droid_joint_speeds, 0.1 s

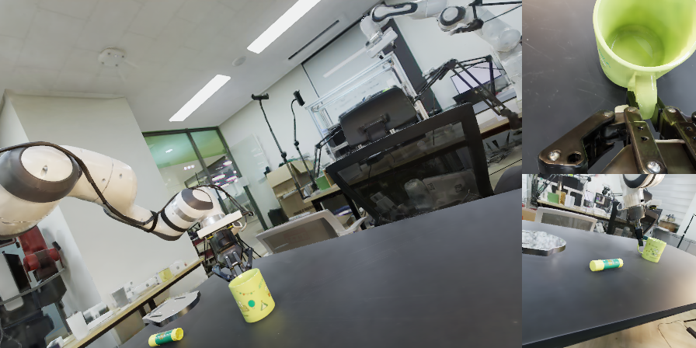R joints 19 61 -7 -61 -12 99 -36, 663 91 38, -30 -39 -87, -80 60 0, 17. Camera 179 -490 261, 80 60 5, 55 -71 -44

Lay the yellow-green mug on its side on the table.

[0.00, -0.21, 0.01, -0.19, 0.00, 0.04, -0.05, 1.00]
